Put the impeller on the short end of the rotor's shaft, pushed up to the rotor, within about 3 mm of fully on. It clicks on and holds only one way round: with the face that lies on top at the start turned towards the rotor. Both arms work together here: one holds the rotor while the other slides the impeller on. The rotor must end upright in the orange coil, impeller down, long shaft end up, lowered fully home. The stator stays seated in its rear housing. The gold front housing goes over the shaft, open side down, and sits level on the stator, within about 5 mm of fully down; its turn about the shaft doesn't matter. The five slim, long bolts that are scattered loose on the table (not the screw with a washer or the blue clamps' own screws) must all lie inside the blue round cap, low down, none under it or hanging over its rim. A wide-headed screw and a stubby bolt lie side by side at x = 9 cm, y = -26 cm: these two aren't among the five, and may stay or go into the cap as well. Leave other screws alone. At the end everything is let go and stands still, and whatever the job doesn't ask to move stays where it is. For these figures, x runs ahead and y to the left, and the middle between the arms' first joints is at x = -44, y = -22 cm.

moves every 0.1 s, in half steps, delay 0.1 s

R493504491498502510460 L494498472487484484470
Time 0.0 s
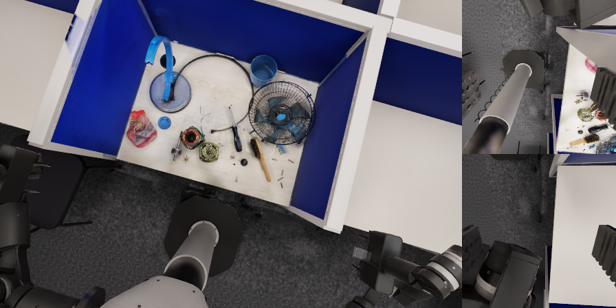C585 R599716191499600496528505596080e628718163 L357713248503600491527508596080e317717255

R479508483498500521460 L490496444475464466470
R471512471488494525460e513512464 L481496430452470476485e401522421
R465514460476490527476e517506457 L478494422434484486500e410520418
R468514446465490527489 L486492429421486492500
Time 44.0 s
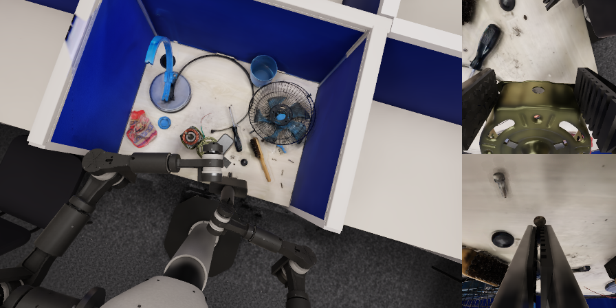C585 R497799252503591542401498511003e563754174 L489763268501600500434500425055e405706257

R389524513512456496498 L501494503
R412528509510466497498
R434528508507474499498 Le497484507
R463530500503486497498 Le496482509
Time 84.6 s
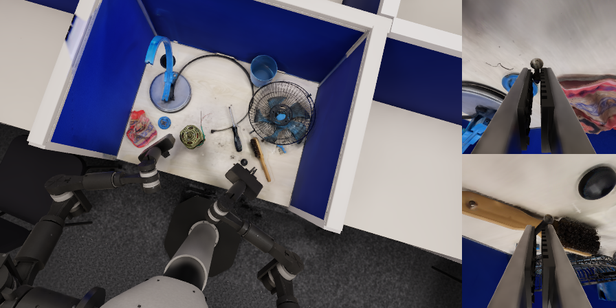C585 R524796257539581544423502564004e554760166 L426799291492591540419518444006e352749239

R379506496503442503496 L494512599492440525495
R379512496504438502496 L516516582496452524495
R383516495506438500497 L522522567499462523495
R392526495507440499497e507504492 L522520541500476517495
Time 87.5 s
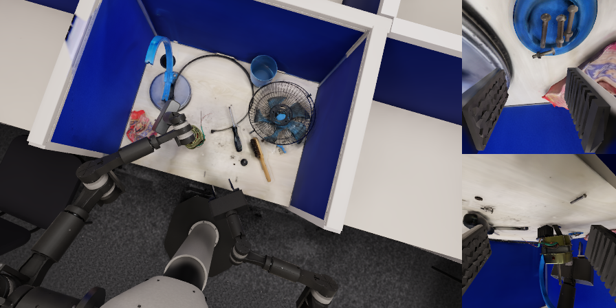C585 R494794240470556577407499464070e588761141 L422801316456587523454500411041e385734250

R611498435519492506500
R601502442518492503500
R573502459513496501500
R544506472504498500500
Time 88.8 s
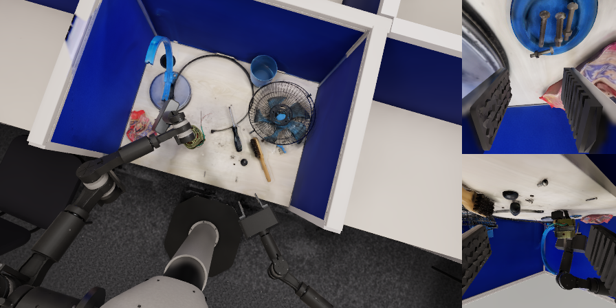C585 R518791226461540583410501457070e607754105 L421802316455587520458500409035e386734250

L484526498496462490500
L487524499497472492500
L496524498498484495500
L496520498499494497500
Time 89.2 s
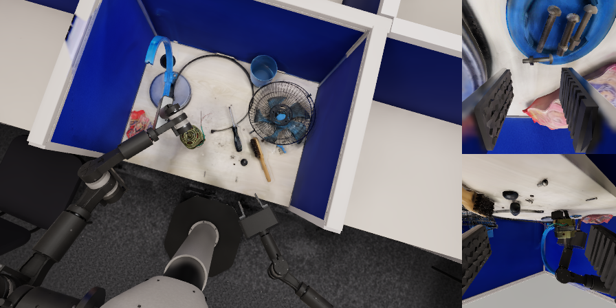C585 R518791226461540583410501457070e607754105 L419807316458590509479500402034e388733250

L497516497
L499512497
L499506497
L501502498499500502478
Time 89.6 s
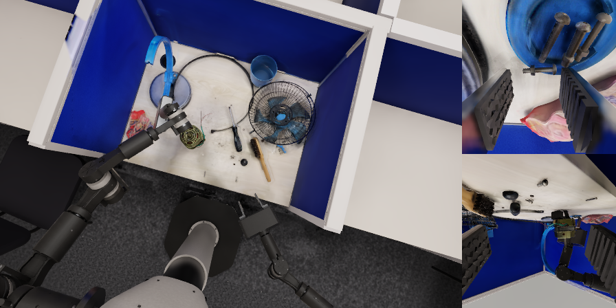C585 R518791226461540583410501457070e607754105 L418809316459591509481500402034e388733250

L500500500499500502478
L502500501500500500492
L500500500500500500492
L501500498500500500492
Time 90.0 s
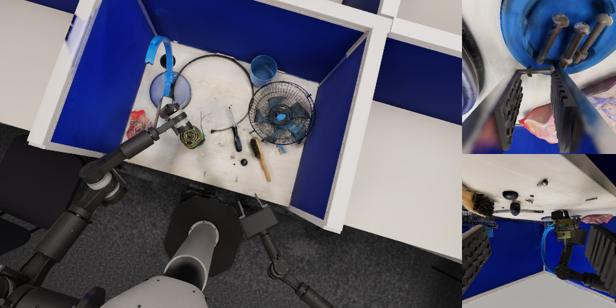C585 R518791226461540583410501457070e607754105 L418810316458591508481500402020e389733249

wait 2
L498492504
L495482507502498501490
L507480499
L521482491501500498490
L529490486
L532496485
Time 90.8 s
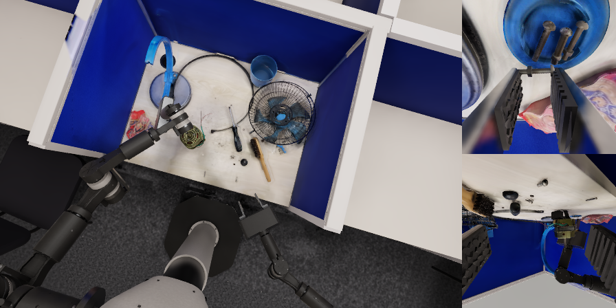C585 R518791226461540583410501457070e607754105 L420807314458591508481500402020e389733249

L535502484
L534504486
L522510488
L513518490
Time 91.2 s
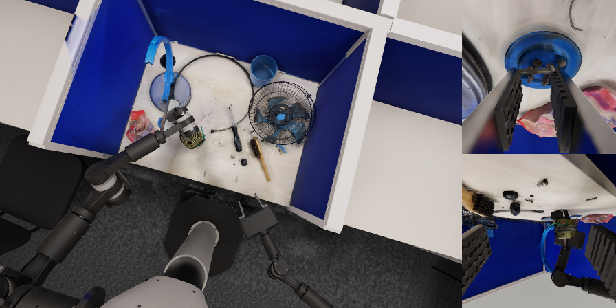C585 R518791226461540583410501457070e607754105 L427807312459591508481500402020e394732248

L504512495
L502504501
Le499490508
Le497492507
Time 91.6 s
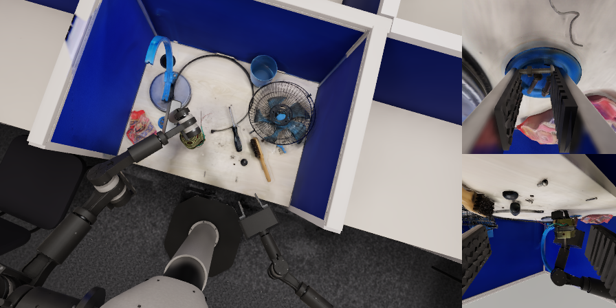C585 R518791226461540583410501457070e607754105 L428809311459591508481500402020e396732247

L497498503
hold
hold
hold
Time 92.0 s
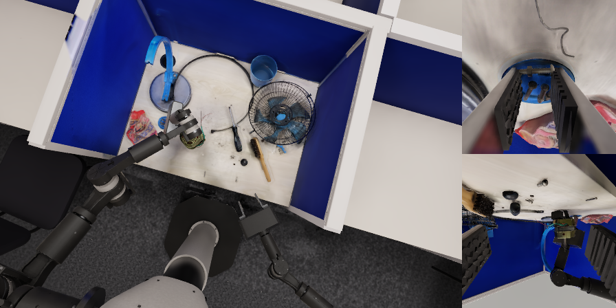C585 R518791226461540583410501457070e607754105 L429809310459591508480500402020e396731248

hold
L495498502
L490496504
L488498504
L490500503
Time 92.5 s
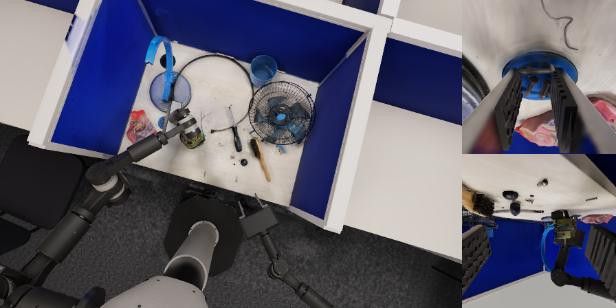C585 R518791226461540583410501457070e607754105 L428809311459591508480500402020e395731248

L495500502
hold
hold
hold
L500500500499500502514
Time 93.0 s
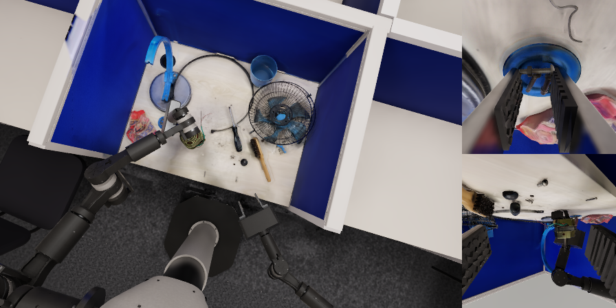C585 R518791226461540583410501457070e607754105 L427809311459591508480500402020e394731249

L500500500499500502509
hold
hold
hold
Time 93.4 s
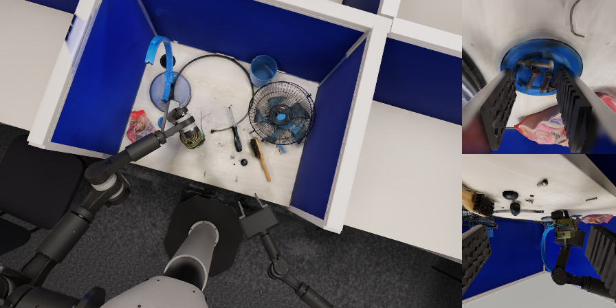C585 R518791226461540583410501457070e607754105 L426809312459591507481500402030e394731249

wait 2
L499488502
L502478501501502498500
L493464484502514490506
L483456467503526486506
